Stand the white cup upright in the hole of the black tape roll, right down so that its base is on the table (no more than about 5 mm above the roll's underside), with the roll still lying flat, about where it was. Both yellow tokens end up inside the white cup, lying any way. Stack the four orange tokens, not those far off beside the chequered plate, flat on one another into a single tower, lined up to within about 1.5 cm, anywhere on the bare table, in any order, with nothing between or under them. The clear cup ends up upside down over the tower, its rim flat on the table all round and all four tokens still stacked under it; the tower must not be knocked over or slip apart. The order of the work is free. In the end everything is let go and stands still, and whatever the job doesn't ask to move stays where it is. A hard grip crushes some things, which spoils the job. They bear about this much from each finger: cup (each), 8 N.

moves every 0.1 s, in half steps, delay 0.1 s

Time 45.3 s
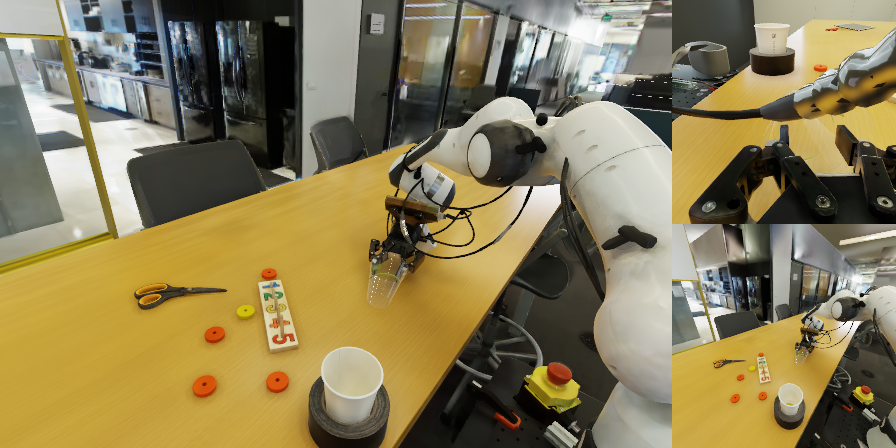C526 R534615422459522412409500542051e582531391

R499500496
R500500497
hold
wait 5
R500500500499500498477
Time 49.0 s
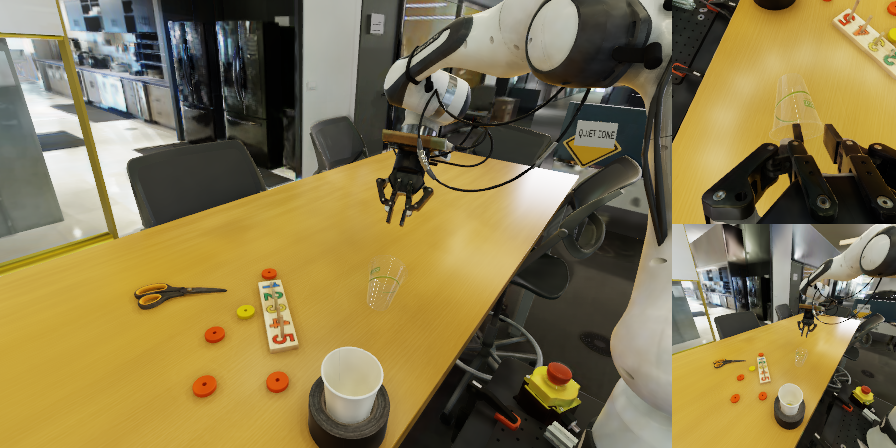C526 R538587433476581446408500540028e580490360

R502504486
R500502487
R500500490
R501500494
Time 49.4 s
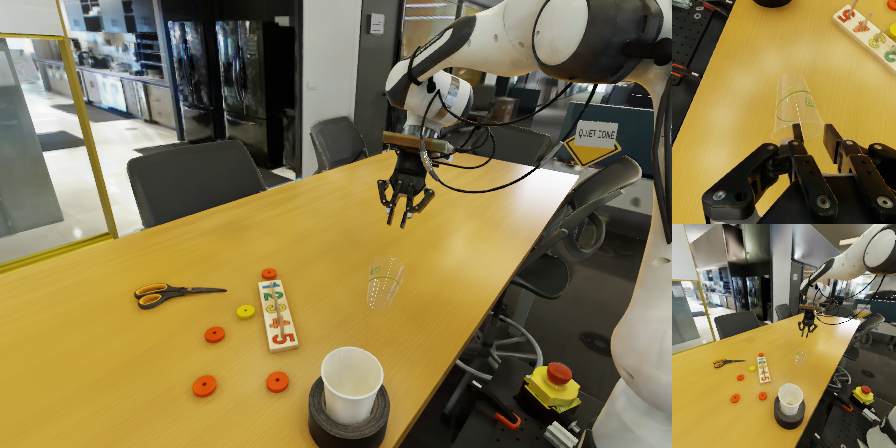C526 R538587432476582447409500542028e581488359

hold
hold
R498502504
R498502504
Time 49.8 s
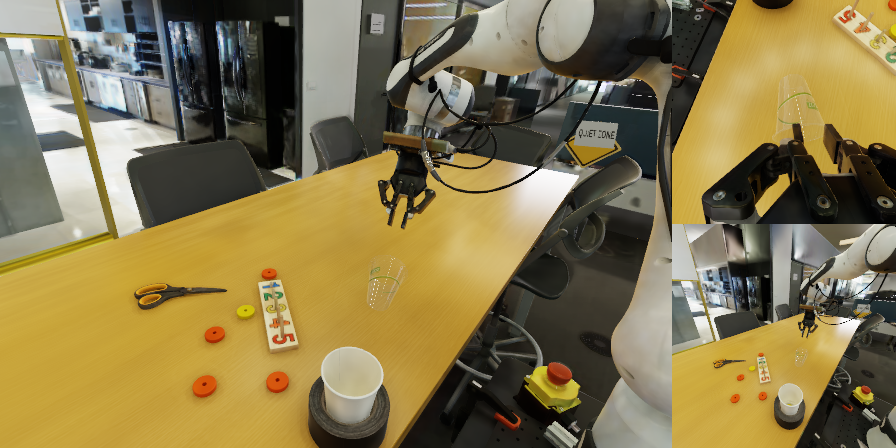C526 R539587431476582447409500542028e581488358

R498502504
R499502506
R501502504
R501502504
R501502504
R501502504
R501502504
R498502504
R498502504
R498502504
R498500504
hold
R475504492506502498530
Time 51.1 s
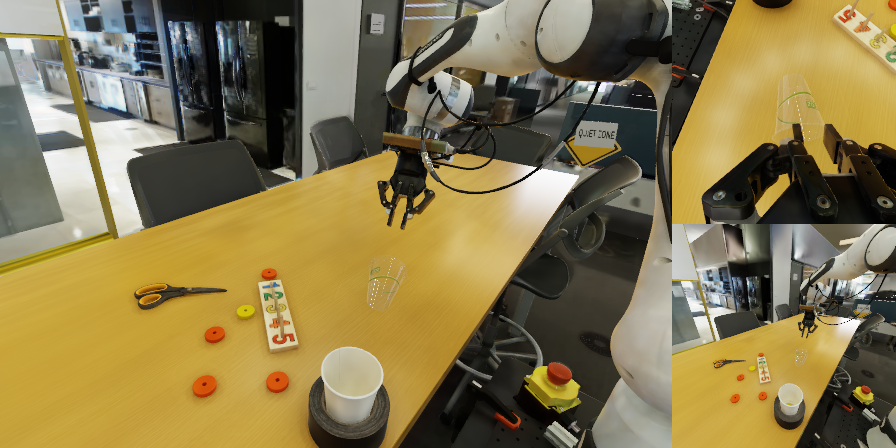C526 R538587431476582447409500542028e581488358

R451512480510506497530
R416522462517512492527
R391528441520518489518
R372528421524522486508
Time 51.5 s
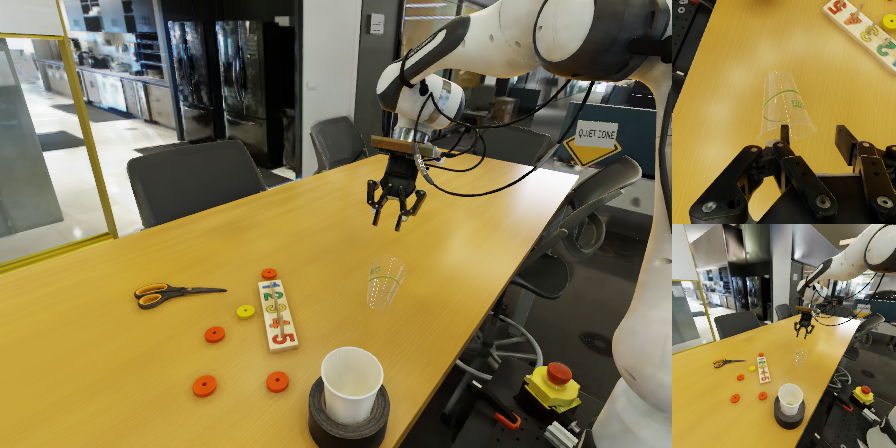C526 R528591431477586454411500546058e579487356

R366526410527524486500
R368526406527526483500
R375526408527526483500
R380528412526526482500
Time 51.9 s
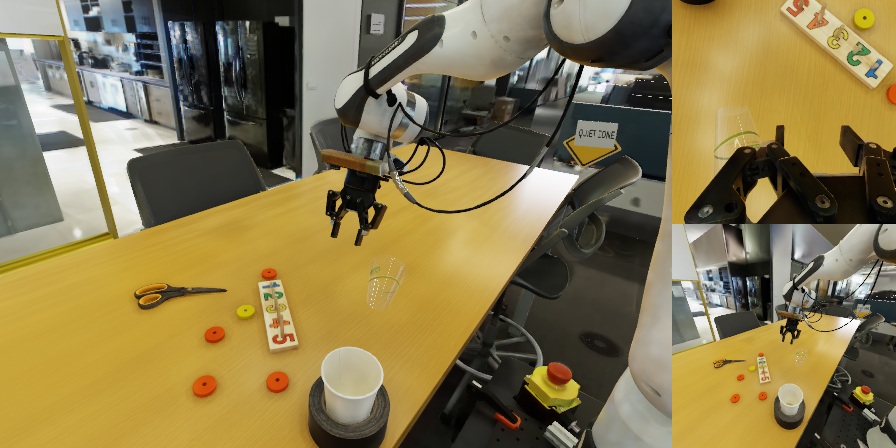C526 R504596421479593469417500556058e574485348

R381532416526526482500
R382534420525526480500
R380536424527526479500
R378542431525526477500
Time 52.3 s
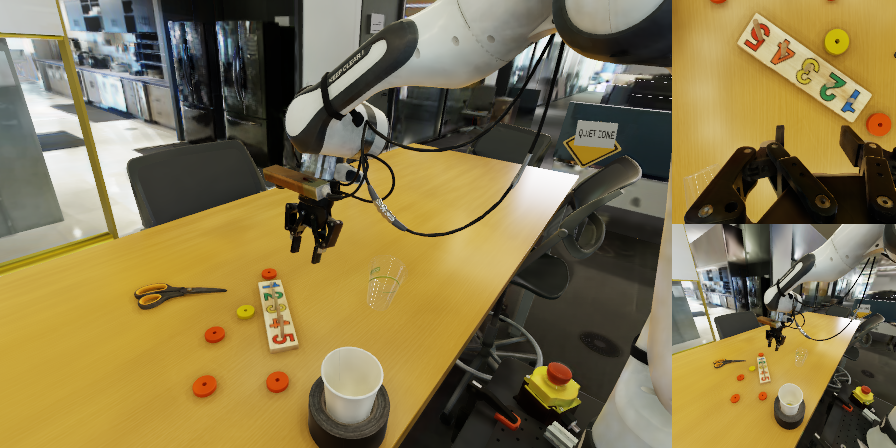C526 R485600411485597482424500565058e568484343

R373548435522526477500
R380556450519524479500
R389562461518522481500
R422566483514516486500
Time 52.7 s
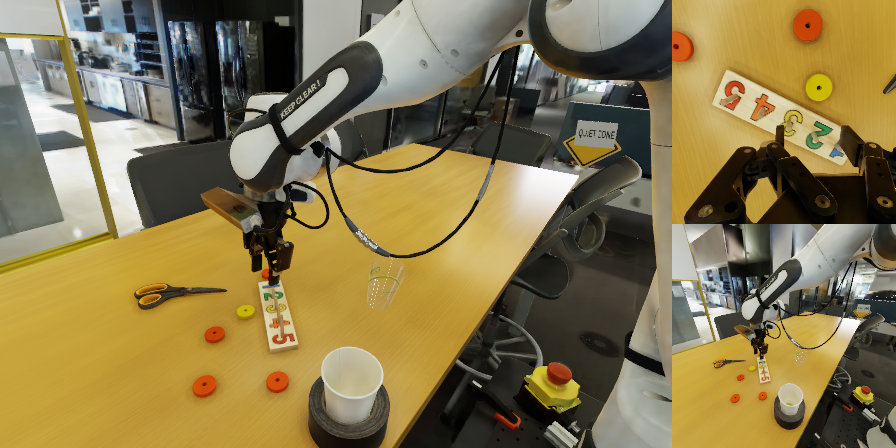C526 R464607398495600496433500574058e557489341

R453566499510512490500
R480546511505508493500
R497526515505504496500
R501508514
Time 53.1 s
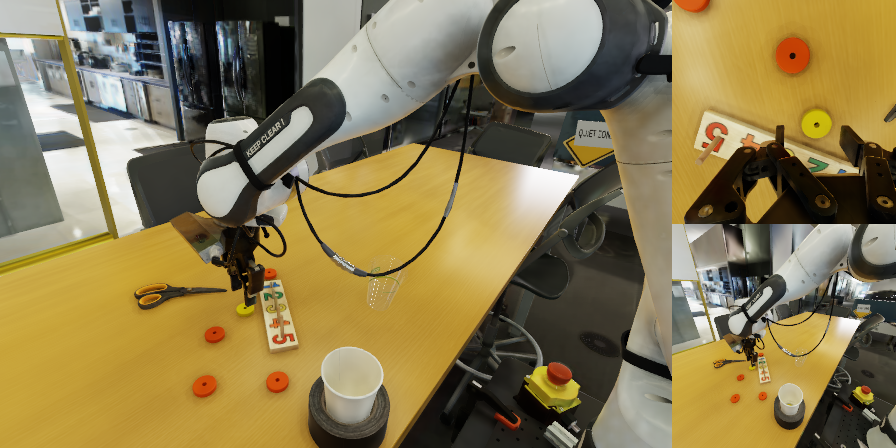C526 R458616397499600498437501577058e549495342

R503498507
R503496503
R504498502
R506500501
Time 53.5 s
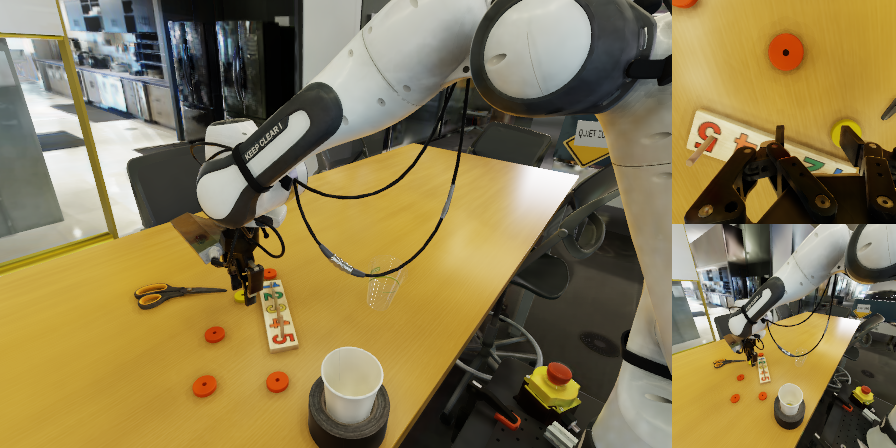C526 R458615398499600499437500578058e548496342

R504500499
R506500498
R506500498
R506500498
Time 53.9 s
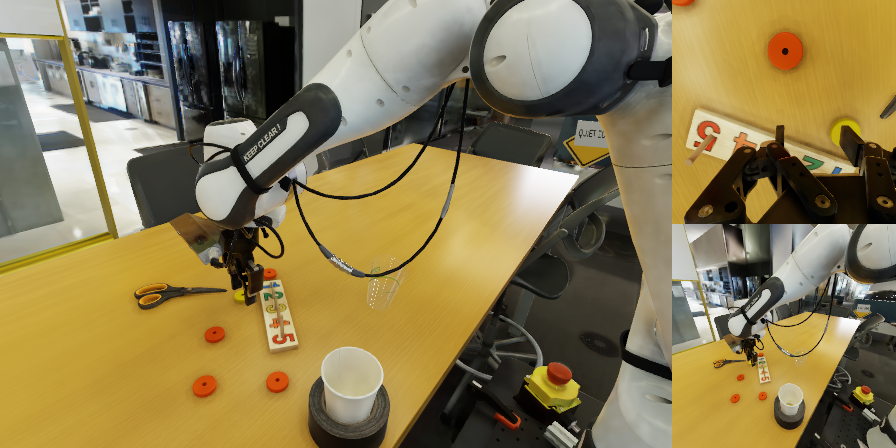C526 R458615398500600500437499578058e548496341

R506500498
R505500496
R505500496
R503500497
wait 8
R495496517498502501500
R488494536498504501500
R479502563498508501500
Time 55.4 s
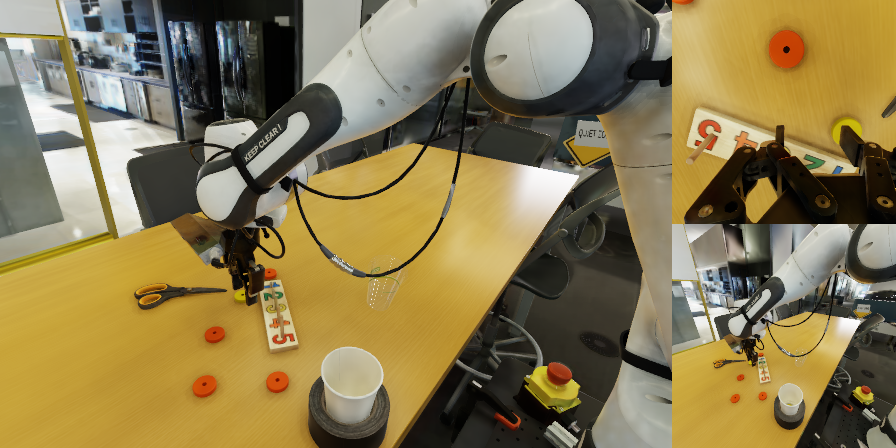C526 R458615399500600501437499578058e548496342

R468508585497510500500
R467536578496508498500
R468562562495506497500
R470572537495504497500
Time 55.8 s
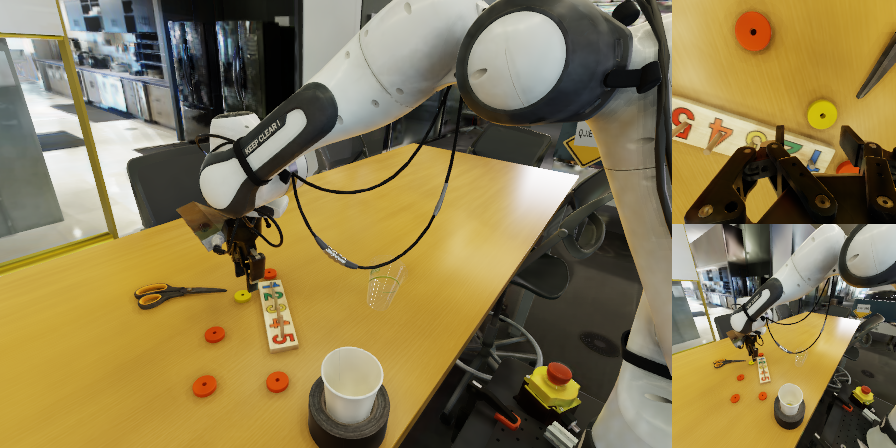C526 R457614408499600502440497580058e547498345

R474570518493502498500
R476554512
R478538510
R478524510
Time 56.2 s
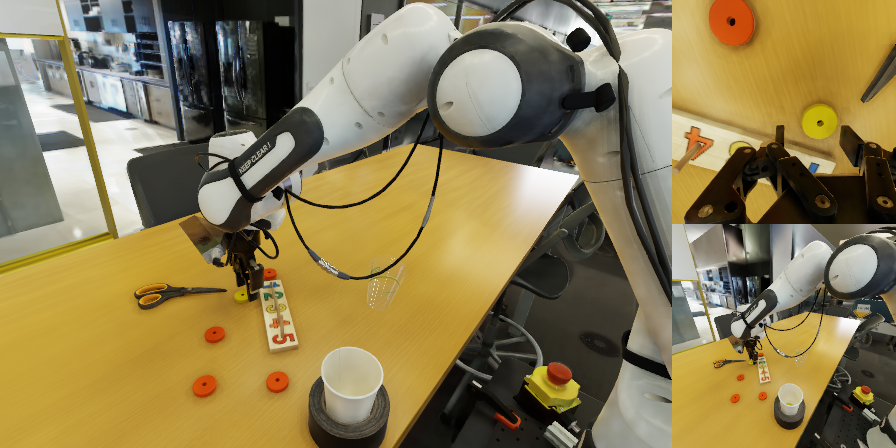C526 R456623410501600501441500581058e543504348

R478516510
R479514509
R479514509
R482514509
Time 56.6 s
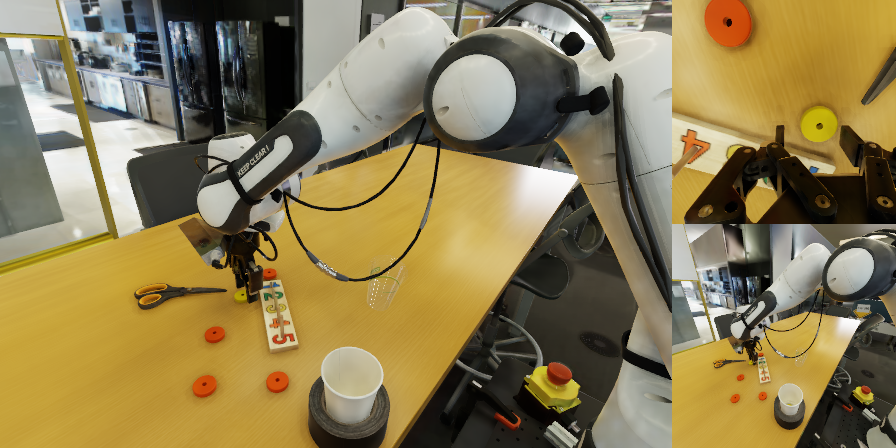C526 R456624410501600501441500581058e542505348

R482514509
R485514510
R488512507
R494506505
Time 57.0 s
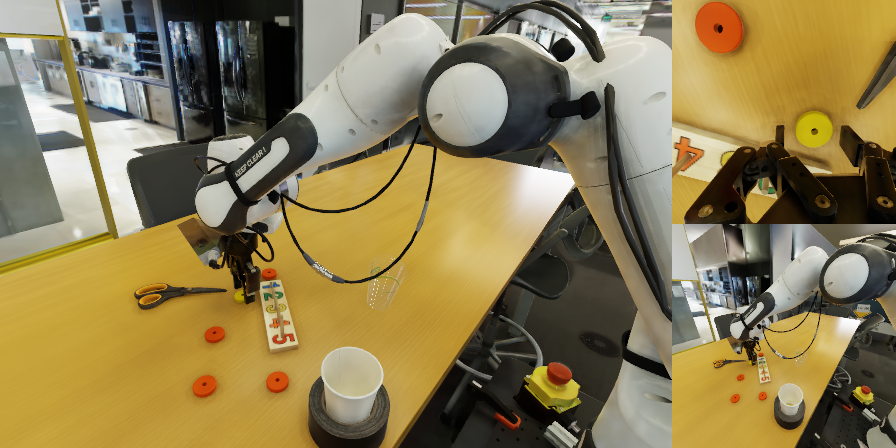C526 R454625411500600500442500582058e541506349

hold
R502496499
R505494496
R506496495
